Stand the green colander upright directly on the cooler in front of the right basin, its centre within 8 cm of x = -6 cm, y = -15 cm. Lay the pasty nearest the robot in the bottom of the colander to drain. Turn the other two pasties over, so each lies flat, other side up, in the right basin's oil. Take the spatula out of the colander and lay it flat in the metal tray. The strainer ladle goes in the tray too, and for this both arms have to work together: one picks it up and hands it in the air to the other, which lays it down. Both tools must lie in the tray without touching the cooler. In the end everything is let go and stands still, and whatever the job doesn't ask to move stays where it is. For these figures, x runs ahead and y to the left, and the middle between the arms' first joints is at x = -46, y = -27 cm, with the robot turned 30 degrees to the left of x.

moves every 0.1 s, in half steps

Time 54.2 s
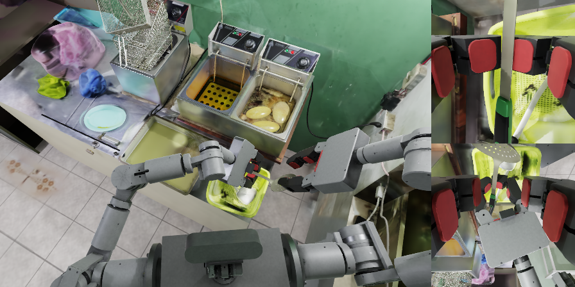C562 R557708328463591519452499412065e646637267 L539766353546588515457536418001e424677316

L482496499504500504500
R500500500500500500513 L466492496505496508500
L440486500509492513500
R500500500500500500507 L418484503513492515500
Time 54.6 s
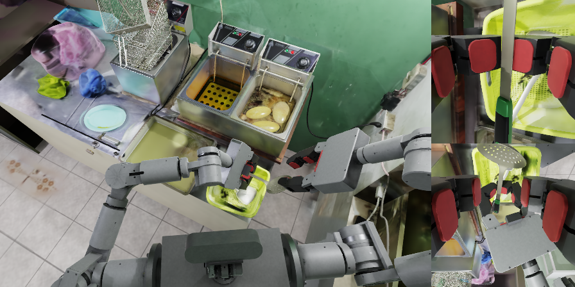C562 R557708328463591519452499412073e646636267 L531764351539590520456538418001e420672315

R480504507500500500508 L405488514513492515500
R461508516 L402492522511492513500e452458495
R430516528500498500515 L402498530509492511500e446468499
R409522536500498498511 L404500536509492509500
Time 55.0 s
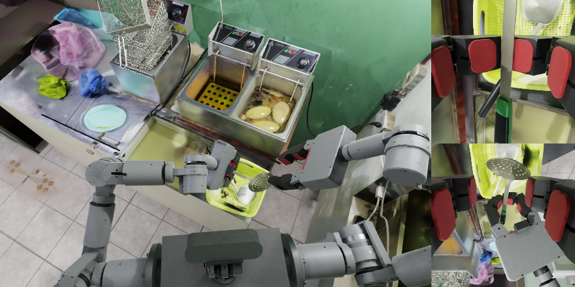C562 R547710332464591519453500412081e639633271 L510763356530591529457540419001e410665315

R393526543500498498511 L403506538507494508500
R387528545498498498516 L403506544508496506500
R389534545498500498507 L405508544508496506500
R391540543500500498517 L405510542506494506500
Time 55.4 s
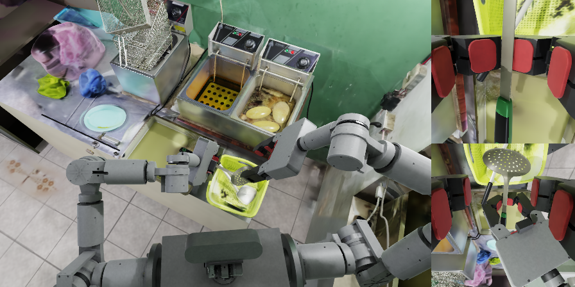C562 R524716342465592519453500412098e620627283 L490764365524590535458543420001e396665316

R397546542500498500505 L405510542506494504500e433520506
R399550542500498500511 L405508544508496505500e432524504
R405554538e407506540 L417508537506496506500
R408558536500500498509e407514540 L426508533504496506500
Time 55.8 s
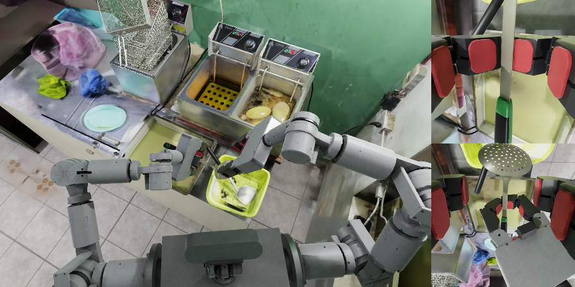C562 R504726351465592519454501411105e602628293 L472766373519590540459544420001e384668316

R413562537 L444506524
R418564535 L459504519504498502500
R428558529 L479502509
R438552526 L494500504
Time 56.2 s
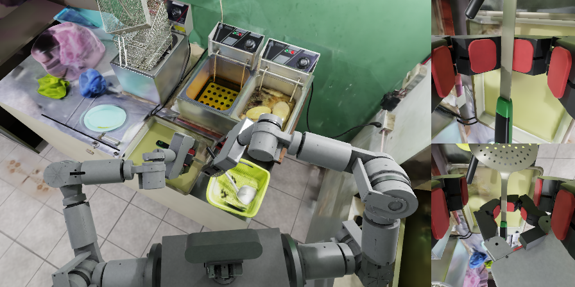C562 R487738358465592519454501411106e586633301 L464767376517589542459545421001e379669315

R455538517
R469528512
R486514507
R496504504e501508512
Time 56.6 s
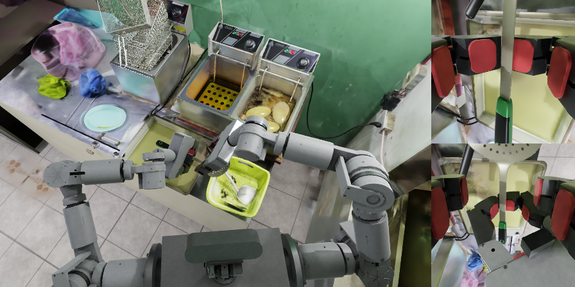C562 R481743360465592519454501411106e580637304 L464767376517589542459545421001e379669315

Re505506508
hold
hold
hold
R494514500496500502488
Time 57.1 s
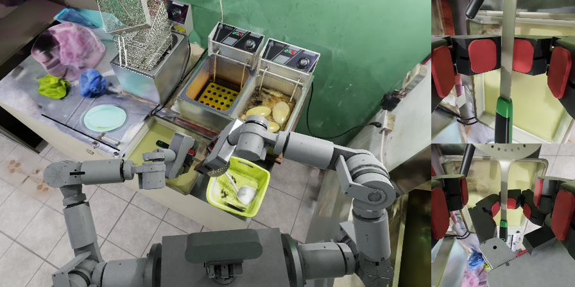C562 R481743361465592519454500411094e580638305 L464767376517589542459545421001e379669315

R490530501494498502488
R488540501494498502496
R488542503494500502484
R488542503494500502494e498534534
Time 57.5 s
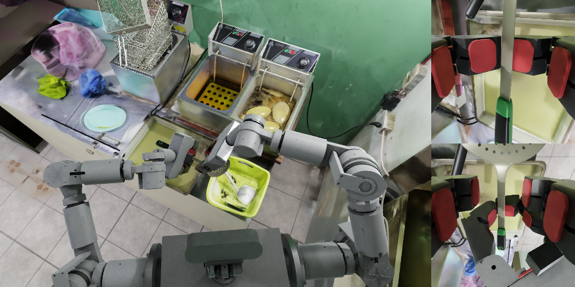C562 R479751361464592514454496411077e579643310 L464767376517589542459545421001e379669315

R488540503e500534534
R488536501498498502490
R490534501
R492532503498500500513
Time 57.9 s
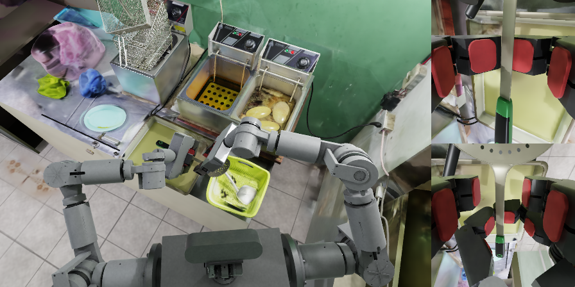C562 R477758361463592512455494411063e579648315 L464767376517589542459545421001e379669315

R494532504
R492530499498500500512
R492528501e501524518
R494528502e503524518
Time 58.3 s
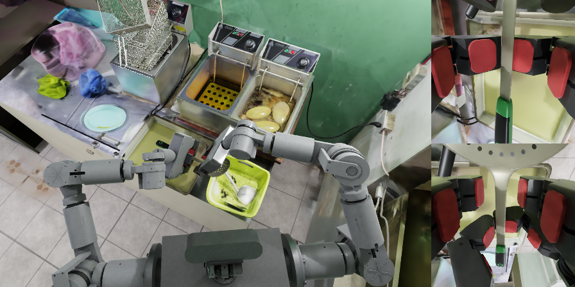C562 R475764362463592512455493411066e577652318 L464767376517589542459545421001e379669315

R494526502500500500512
R496516500500500500460
R498506500500500500460
R498502500500500500481
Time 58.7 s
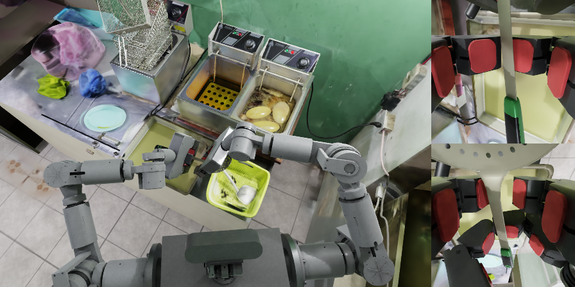C562 R475767362463592512455493411017e577654319 L464767376517589542459545421001e379669315

R498504500500500500472e507516512
R498506502e509518515
R498506504
R498506502
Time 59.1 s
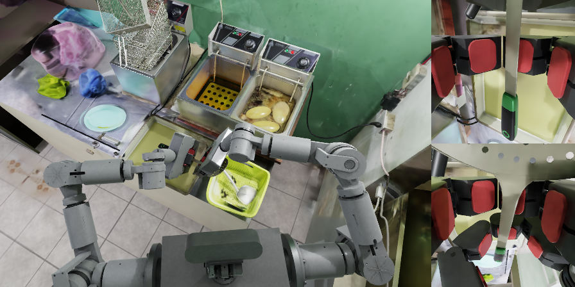C562 R474768362463592511456493411001e578656321 L464767376517589542459545421001e379669315

R498506500
hold
Re506508506
Re506508506
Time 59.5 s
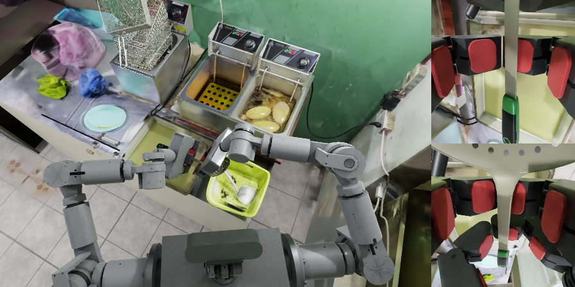C562 R473769362463592512455493411001e578657321 L464767376517589542459545421001e379669315

hold
hold
hold
hold
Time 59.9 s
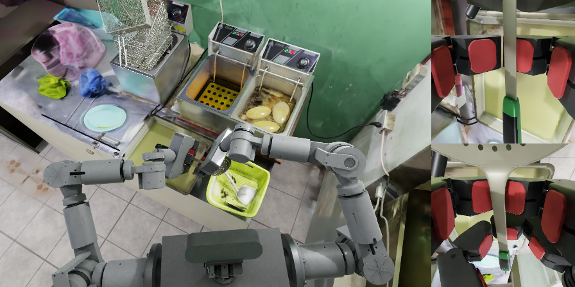C562 R473769362463592512455493411001e578657322 L464767376517589542459545421001e379669315

hold
hold
hold
R500498502502500504499 L500506500
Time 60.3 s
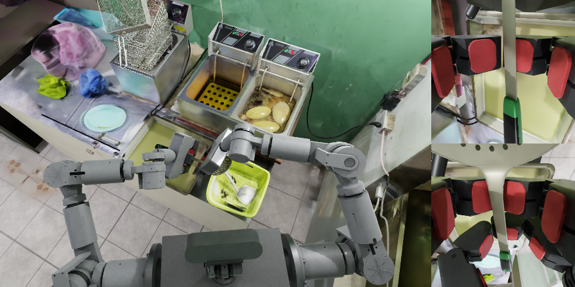C562 R474769362462592512455493411001e578657322 L464767376517589542459545421001e379669315

R498496502503500508499 L500514502
R498496502505500508499 L500516502
R496496502505500508499 L498516502
R496498502503500510499e534500508 L498516502
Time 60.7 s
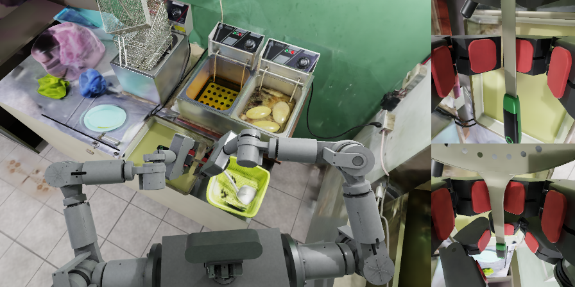C562 R473769362458589514456493411001e584656322 L464770376517589542459545421001e379671316

R498498502503500510499e536502508 L500516502
R498496504505500508499 L500516502
R498496502505500508499 L500514502
R498496500504500506499 L500508500
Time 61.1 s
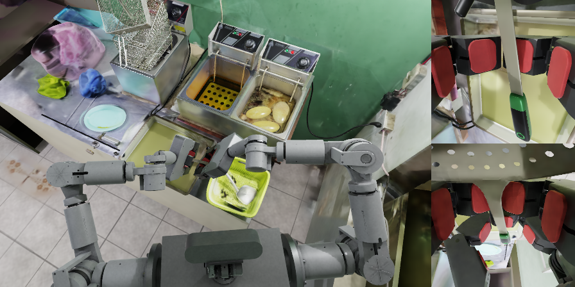C562 R473769362453587517456493410001e589655323 L464773377517589542459545421001e379672317

hold
hold
hold
hold
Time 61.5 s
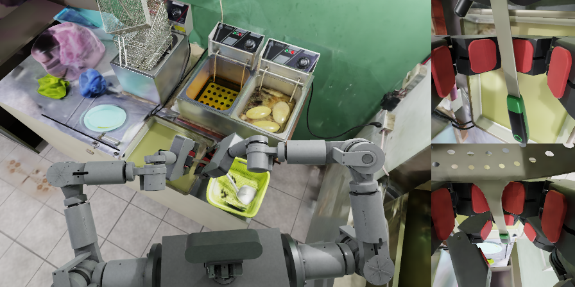C562 R473769362452586517456493411001e590655323 L464773377517589542459545421001e379672317

hold
hold
hold
L500500500500500500540
L500500500500500500540
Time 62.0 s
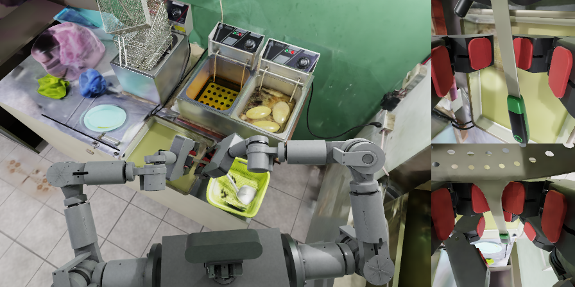C562 R473769362452586517456493410001e590654323 L464773377517589542459545421024e379672317

L500498502500500500540
L500498500500500500536
L500496500500500500540
L500496500500500500536
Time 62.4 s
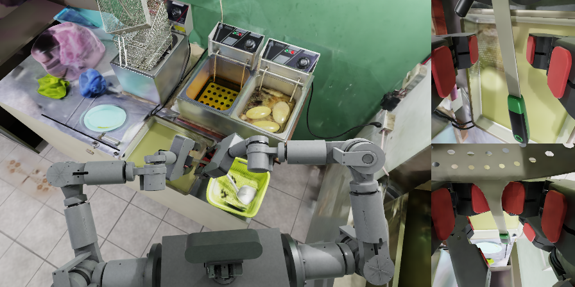C562 R473769362452586517456493410001e590654323 L464773377517589542459545421089e378672316

L493482492500500500529
L487464485500500500511
Re504510506 L479438477
Re503510508 L474420468
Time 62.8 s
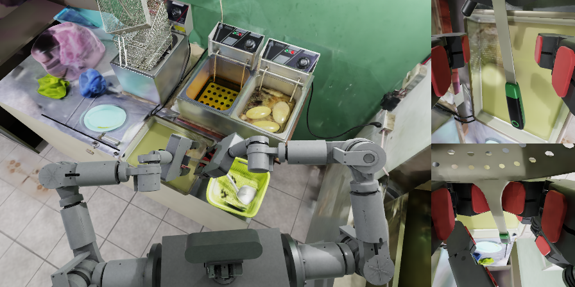C562 R473768362452586518456494410001e590655323 L462764373517589541459545420106e375668314

L450416475496500500500
L431420484494502500500e446488472
R484506503500500502499 L404438504490502499500e434510474
R467508508502502504499 L386458523486502497500
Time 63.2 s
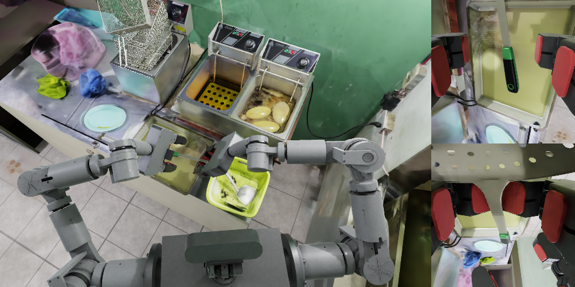C562 R471768364451585518455494411001e589656323 L445748372519591537458541419106e365666308

R447514515506504506499 L380468528484502497500
R431518518508504506499 L388470527484502499500
R427524517508504506499 L404474524488502499500
R429528515506504506499 L421478519490502497500
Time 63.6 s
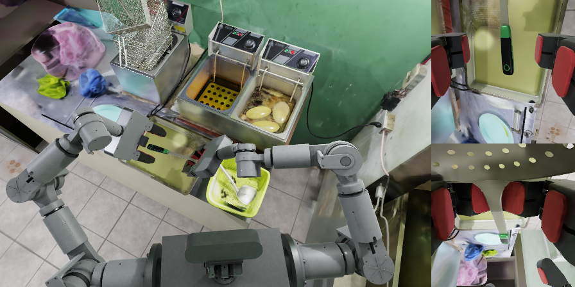C562 R457772368448582524453496412001e579660323 L423743378520594527457533416106e357667305

R429530515506504506499e453550511 L439484512492502499500
R431532516505504508499e455560513 L455488509494502500500
R433538516506502506499 L480494505
R433540516504502506499 L496498500
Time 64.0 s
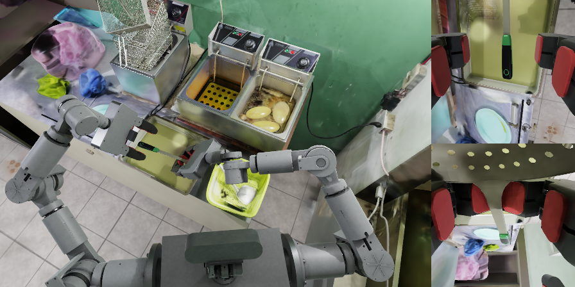C562 R443779372445578529450497413001e569671325 L416741380521595524457531415106e357667304

R437540512504502504499
R443540510504502504499e477628521
R457532509
R475524508502502502499
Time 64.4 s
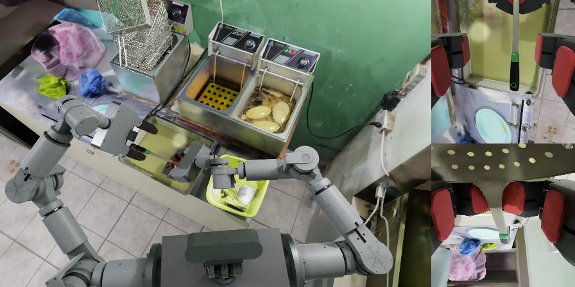C562 R432787373443576530450497413001e563690327 L416741380521595524456531415106e357667304

R490514503
R498504504e498522500
hold
hold
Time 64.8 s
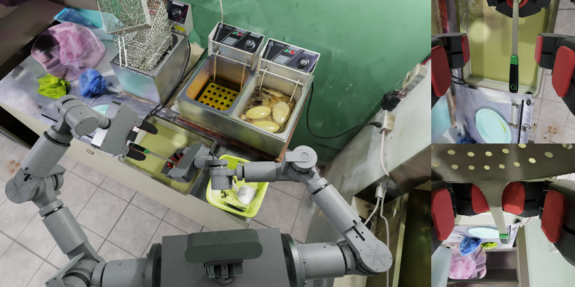C562 R431787374442575531450498413001e562695327 L416741380521595524456531415106e357667304

hold
hold
hold
hold
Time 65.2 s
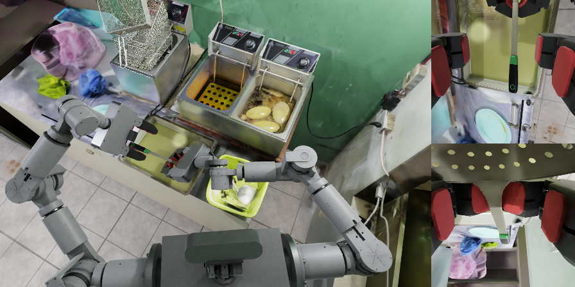C562 R431787374442575531450498413001e562696327 L416741380521595524456531415106e357667304

hold
R498516500
R496532500
R496544502
R496550502
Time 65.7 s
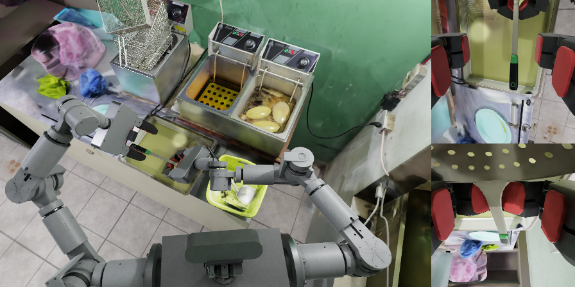C562 R430794375442575532450498413001e562704326 L416741380521595524456531415106e357667304

R498542500
R500538500
R500528500
R500524500
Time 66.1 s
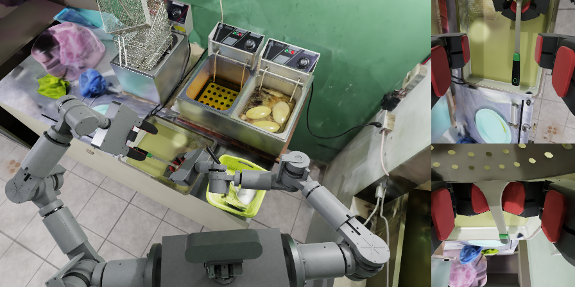C562 R430801375442576531450498414001e561714324 L416741380521595524456531415106e357667304

R500510500500500500514e497528490
R500498500500502500513e496516494
R500496500500502500528
R500494500500500500509
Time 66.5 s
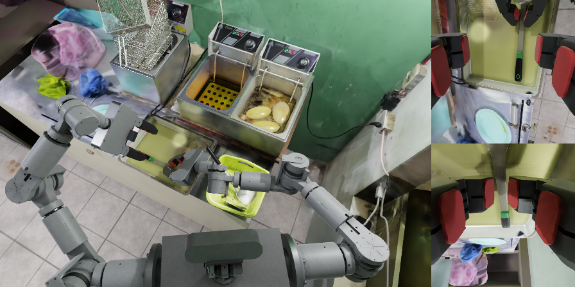C562 R430800375442575532449498414024e561716323 L416741380521595524456531415106e357667304

R500492500498500500524
R500492500498500500533
R500474498
R502456498500500500507
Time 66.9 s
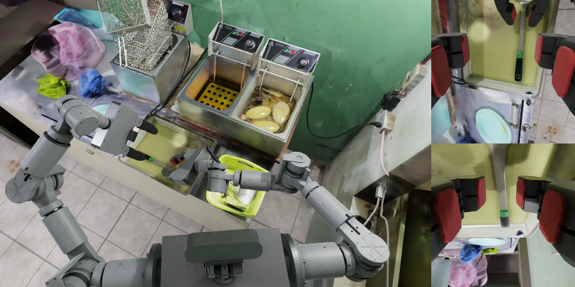C562 R430797374442576531449497414049e561714324 L416741380521595524456531415106e357667304

R506428498
R510410499500500500507
R534394502498506498510
R554388501496512496500
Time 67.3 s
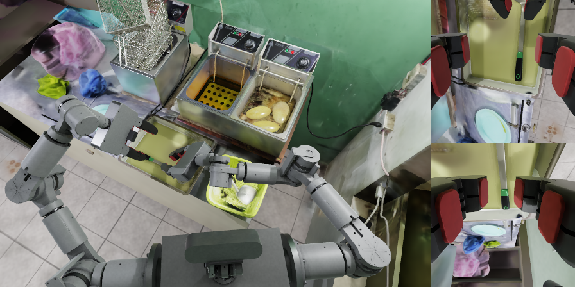C562 R434778373444576532447496415050e564704327 L416741380521595524456531415106e357667304

R572386505494516496514
R584388505492520495516
R592388508492522494507
R590388506494520494519e534402502
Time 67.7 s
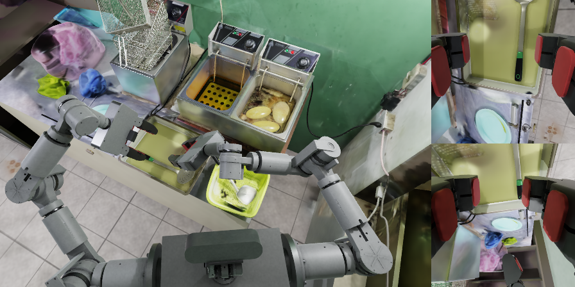C562 R451754375451580535435494424066e570688330 L416741380521595524456531415106e357667304

R594394510494520496507e540402499
R599398512494524496519
R607406519494526494507 L518502493
R611410521494526494516 L539502484498504500500
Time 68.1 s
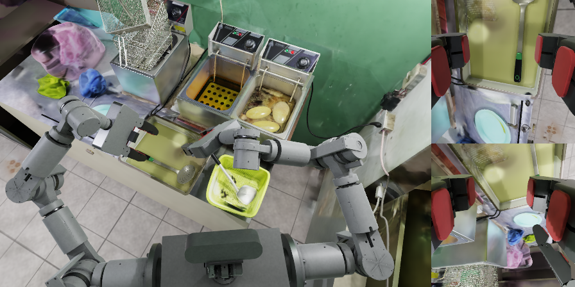C562 R473734378461583539423494436083e577671328 L418741378520595523456530415106e358667305

R616420527494526496506 L568504472498510502500
R618428532494526496514 L590504466498512502500
R620436532494528496506e539440478 L605504461498512500500
R624438534494530496511e538440474 L613504455498514500500
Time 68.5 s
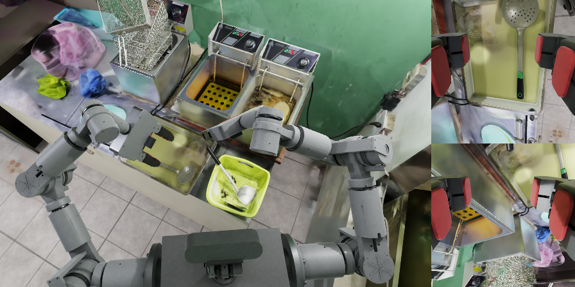C562 R498719385472586543412494454097e585659325 L437742371521596520449528419106e366664308

R626446538496530496504 L617508455498514502500
R630458542498530494508 L615510457498514502500
R631474546498530494500 L613518463498514500500e568504526
R633486549498530496500 L608526467498514500500e568512526
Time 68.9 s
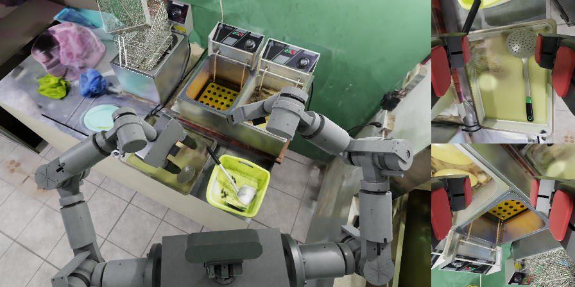C562 R524711394485588546404497474102e593653322 L461744362523596516440527425106e380663313

R629500548498528496506 L606538475498514500500
R623510548500526496500 L602546478498512500500
R601512543502522498500e548500499 L595554486500512500500
R586512536500518498500e538498496 L591560490500512502500
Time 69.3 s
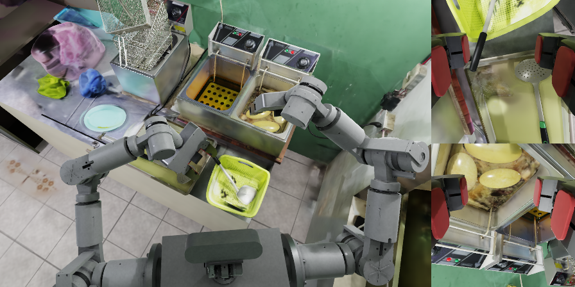C562 R549713403496588547400500492106e602653323 L481754358524596513434526430106e395666317

R558510526500512498500 L584566495498510502500
R539508519500510500500 L580566497498510500500
R520504507 L570560498498510500500
R506500502 L562552498500508500500
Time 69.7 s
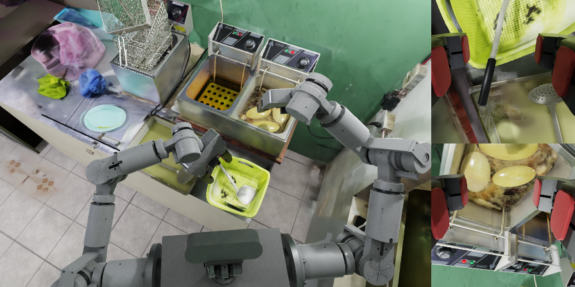C562 R555714406499588548400500497106e605654323 L497767358525596510429525434106e408672318

L544538501500506500500
L532528500
L516514499
L504504498
